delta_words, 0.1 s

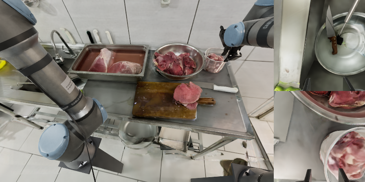R 455 511 576, 0 98 18, 3 -18 98, 43. L -644 495 570, 17 98 -10, 1 10 99, 51. Camera 919, -8 81 59, 100 10 0

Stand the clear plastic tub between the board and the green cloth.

R right 4 down 2 tipaway 0 open 1 L right 0 tipaway 0 open 1
